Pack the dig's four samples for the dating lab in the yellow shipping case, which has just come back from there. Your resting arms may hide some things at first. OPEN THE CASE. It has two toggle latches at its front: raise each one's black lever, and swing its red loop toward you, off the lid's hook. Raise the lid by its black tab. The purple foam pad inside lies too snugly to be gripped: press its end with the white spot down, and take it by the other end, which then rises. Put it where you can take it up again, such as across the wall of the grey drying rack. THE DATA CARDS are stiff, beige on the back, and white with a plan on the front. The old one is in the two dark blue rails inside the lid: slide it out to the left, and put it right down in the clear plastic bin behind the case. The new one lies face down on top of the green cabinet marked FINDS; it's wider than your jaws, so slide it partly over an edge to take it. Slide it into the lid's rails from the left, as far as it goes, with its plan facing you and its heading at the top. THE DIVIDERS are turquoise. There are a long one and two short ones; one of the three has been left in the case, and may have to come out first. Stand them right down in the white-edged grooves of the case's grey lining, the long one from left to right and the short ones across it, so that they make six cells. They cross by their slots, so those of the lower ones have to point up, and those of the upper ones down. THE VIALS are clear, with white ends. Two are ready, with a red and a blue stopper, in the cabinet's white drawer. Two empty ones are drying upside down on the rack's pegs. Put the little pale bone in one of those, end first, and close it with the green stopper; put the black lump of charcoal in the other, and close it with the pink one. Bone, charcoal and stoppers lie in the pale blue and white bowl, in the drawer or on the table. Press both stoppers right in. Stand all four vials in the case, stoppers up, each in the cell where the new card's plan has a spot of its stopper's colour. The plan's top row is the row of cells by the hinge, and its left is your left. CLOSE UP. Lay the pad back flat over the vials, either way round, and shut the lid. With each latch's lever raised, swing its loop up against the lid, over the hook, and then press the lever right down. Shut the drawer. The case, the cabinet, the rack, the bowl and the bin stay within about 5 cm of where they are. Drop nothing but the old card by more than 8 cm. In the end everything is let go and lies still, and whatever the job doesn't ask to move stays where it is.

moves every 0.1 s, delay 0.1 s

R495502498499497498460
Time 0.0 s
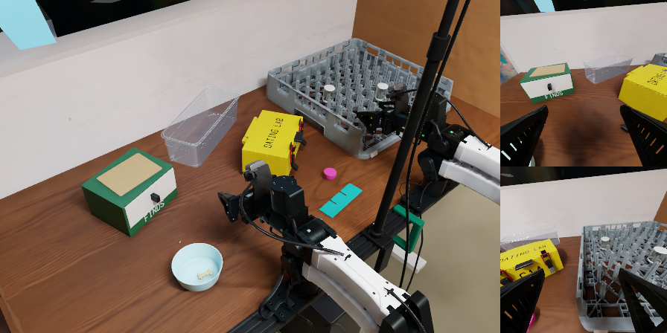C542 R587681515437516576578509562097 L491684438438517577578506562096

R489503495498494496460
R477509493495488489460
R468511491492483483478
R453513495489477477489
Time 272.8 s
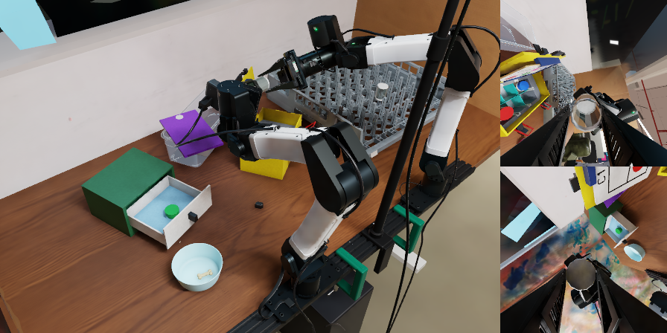C542 R508644490408527471538581455039 L501643484524504597520402499039

R500502500 L501500500500501500462
L501500500500501500462
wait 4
R500502500500500499522
R500501500500500499522
R500501500500500500519
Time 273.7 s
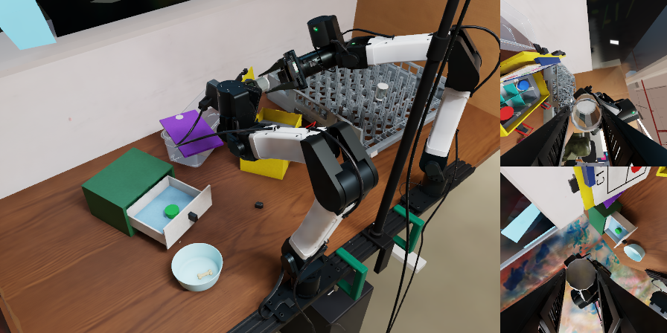C542 R508645490409529471539580454059 L501643484524504597519402499039

R499498501
R506496503 L498507498498499504490
R512495505 L496512496496497507490
R527495514502502498500 L505527496490496516490
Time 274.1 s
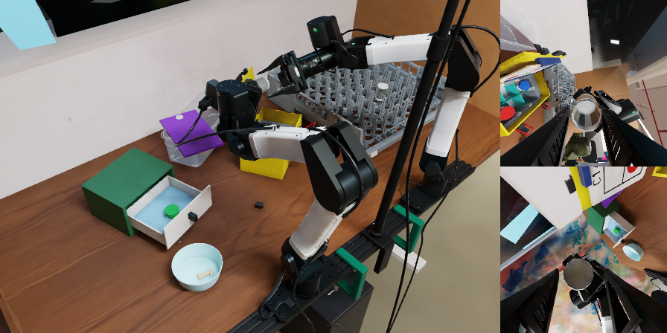C542 R509646490409529470540580455059 L501646484524507597520402502039

R540495524503505495500 L513536496486496525490
R545508545509513490500 L529544493483500538490
R542523558515519486500 L535549489481505546490
R542535568520523482500 L531555483481510551490
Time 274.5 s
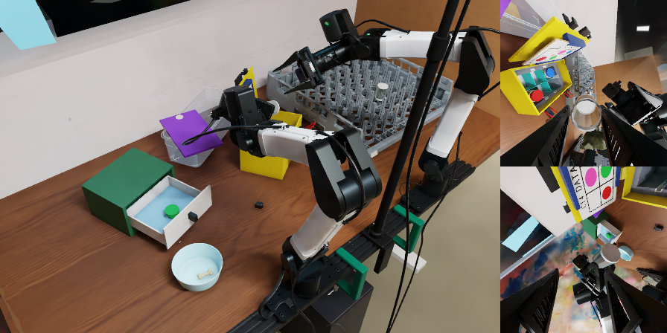C542 R523648500411541480545576453059 L514663482525536590542412524039

R545540575524525480500 L522562478480514553490
R552538576527524477500 L513570473479518551490
R558535575528523475500 L509578468477521549490
R564532573528521473500 L508579464475524546490
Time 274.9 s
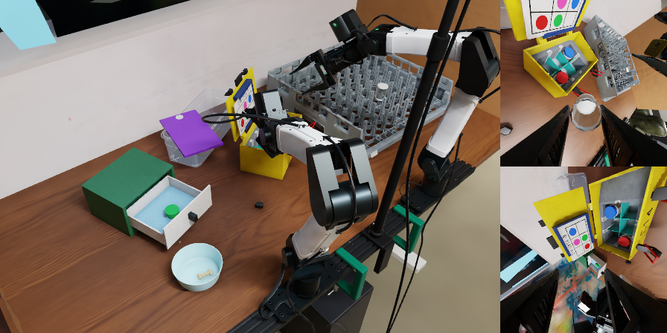C542 R537662521422562510552573456059 L524681475519565574581447525039

R569531571527520471500 L511579462472527544490
R574529567525519469500 L516566466474525539490
R578528564523518467500 L518554470477522535490
R581527562520516465500 L507543478485512524490
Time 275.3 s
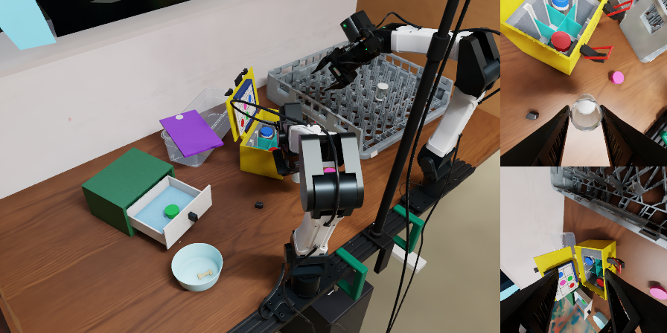C542 R557671541446574539564567462059 L535700467510586550599486504039

R583528560517515463500 L494537485491504515490
R584532558513514462500 L487534488495498509490
R585534556510514461500 L489535486495498506490
R588532552506512459500 L491528485495498505490
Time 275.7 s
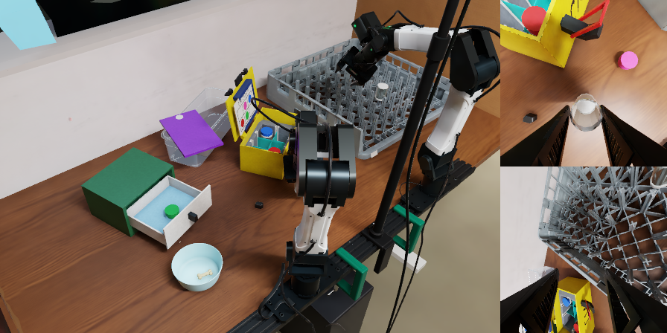C542 R581679558479580556578548459059 L535708467503588547600497499039

R590530548504511457500 L492521485495498504490
R585524541502508457500 L492515487495497503490
R579516536502506457500 L493513487496498503490
R557510531502504469500 L493513487496498503490
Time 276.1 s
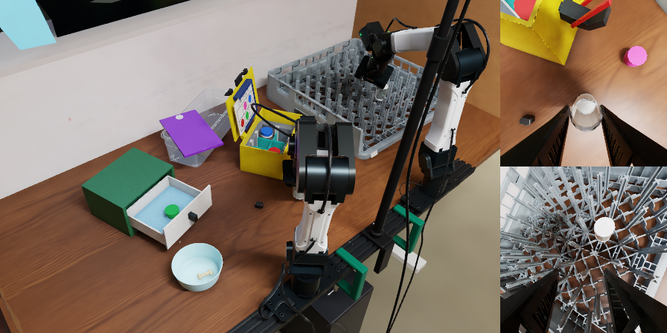C542 R606692570516582555587514453059 L535710466502589546600498500039

R538507527503503480500 L493513487496498503490
R522500520503502489500 L494510490497498502490
R514496513503502493500 L496505494
R511493510503503495500 L498502497
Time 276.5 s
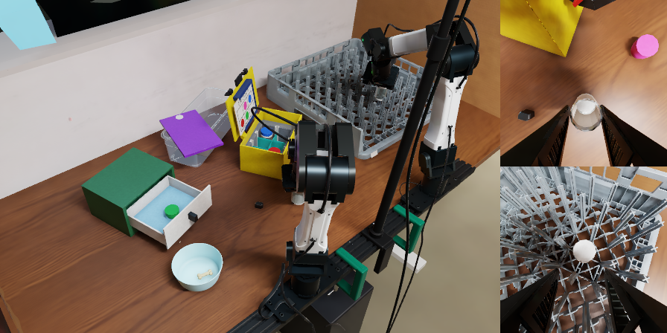C542 R613696574527579555589502454059 L534713463500590543600500501039

R510493510504504496500
R510494510504504497500
R509494510504504497500
R508495507502504498500
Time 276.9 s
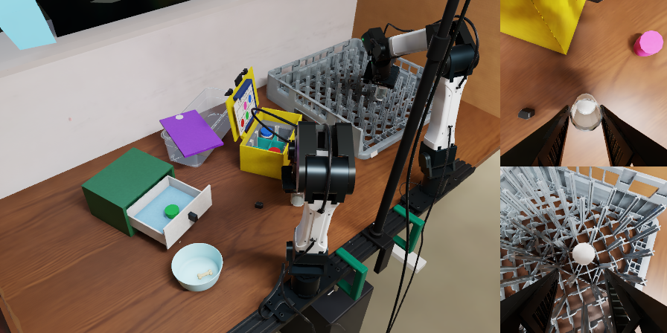C542 R614695575529578556588501453059 L534713463500591542600500501039

R505497505501503499500
R503498502
hold
hold
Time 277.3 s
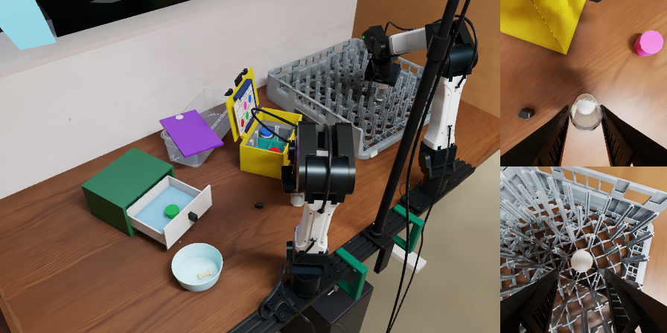C542 R615694577531576557587500452059 L534713463500591542600500501039

hold
hold
hold
hold
hold
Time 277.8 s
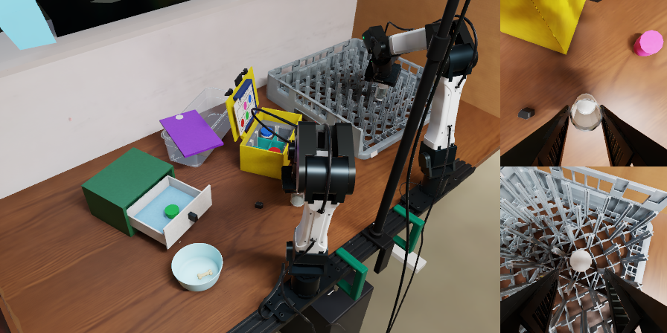C542 R615694576531577556587500451059 L534713463500591542600500501039

R501505503500500500493 L500500501500500500520
R502510506500499500493 L500500501500500500520
R503515509 L500500501500500500517
R503516510 L500500500
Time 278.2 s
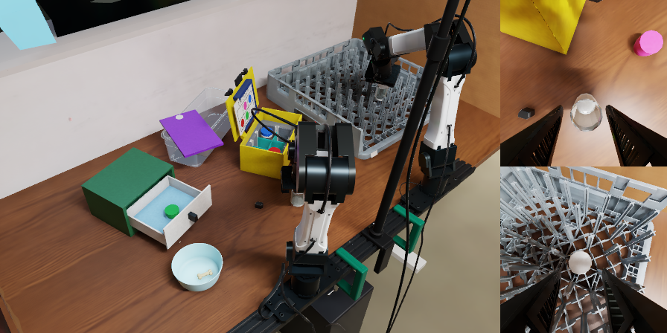C542 R616696578532576556586501450053 L534713463500591543600500501057

R503518508 L500493498
R502518507 L500486495
R500513503499497500500 L497473490499497499485
R498509500498497500500 L493462488499493497485
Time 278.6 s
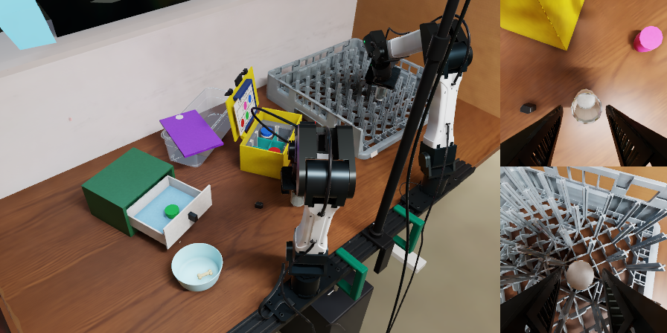C542 R618700581533576556586501449053 L533712458499592539600500501050

R497506498498497501500 L475466488496478492492
R497506498498497501500 L458475487493465487500
R497506498499497501500 L446487477491455486500
R497506498499497501500 L445490471492451486500
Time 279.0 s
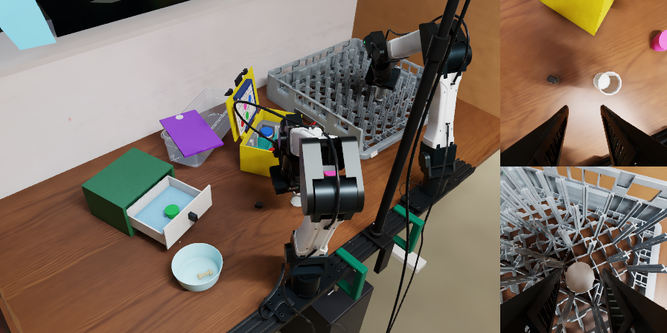C542 R618700581533576557586501449053 L520705449496596527594495532043

R497506497498497500500 L444489464494449489500
R499507495498498500500 L443487460496447492500
R499506496 L443486454497447495500
R500504497 L443487449497447497500
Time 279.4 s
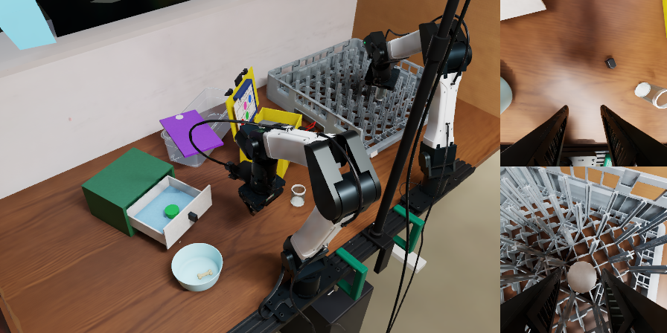C542 R617701581531577556587501451053 L501704432494599513560493580043

R500501499500500500460 L441492447497448494500
R500500500500500500460 L439496445496449491500
R500499500500500500462 L441503449497451485500
R500499500500500500462 L446507453500453481500
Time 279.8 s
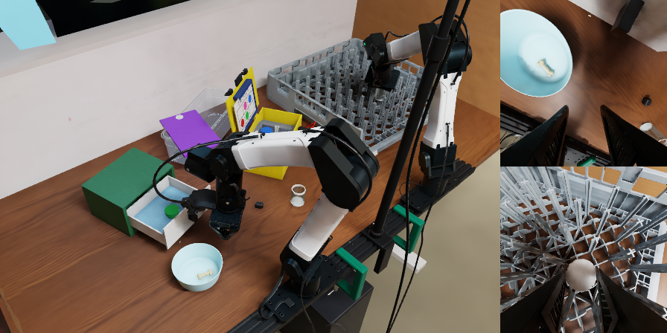C542 R617702581531577556587501451039 L481704412498600503503497600043

R500499500500500500462 L458511463502458482500
L468514470502461485500
L484517486502474491500
L492519497502485495500
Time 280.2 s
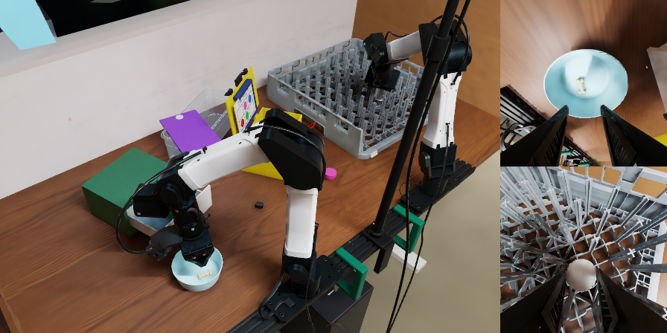C542 R617702581531577556587501451039 L471709400514599504462501592043

L497512503502493498500
L503509502502496496500
L505506501501497496500
L505506501501497496500
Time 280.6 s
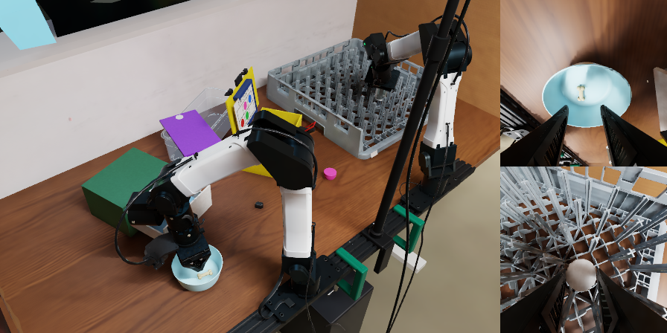C542 R617702581531577556587501451039 L469711400512599506458500591043

L505506501501498496500
L505506501501498496500
L504505500501498497500
L502503500
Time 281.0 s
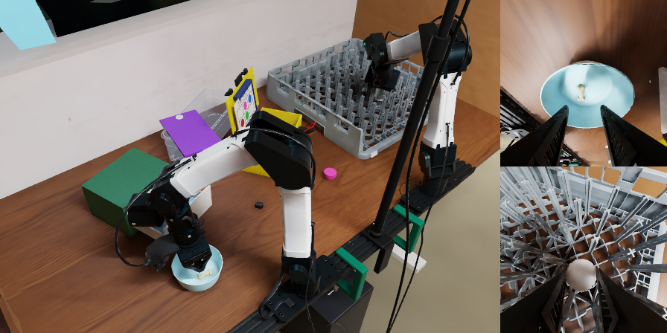C542 R617702581531577556587501451039 L470712401515599506457501590043

hold
hold
hold
hold
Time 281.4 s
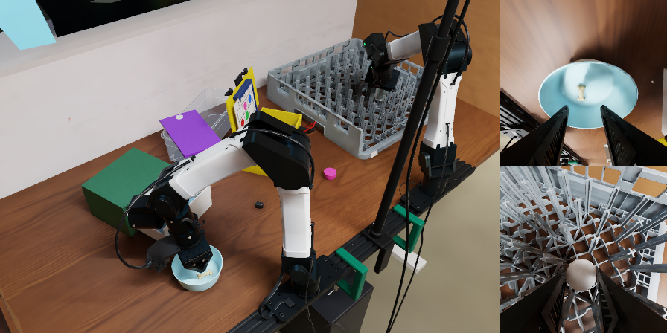C542 R617702581531577556587501451039 L470712401515599507456500590043

hold
L501505499500501500491
L503510499500501500491
L506517499
L507520499
L507519499
